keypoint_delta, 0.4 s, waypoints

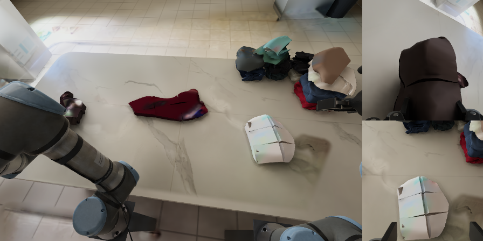R 455 440 316, 7 87 50, 99 -1 -12, 87. L -763 706 517, -42 69 59, 11 -60 79, 57. Camera 875, -3 84 54, 100 4 0

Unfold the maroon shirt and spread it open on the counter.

L495535467499502486509463552
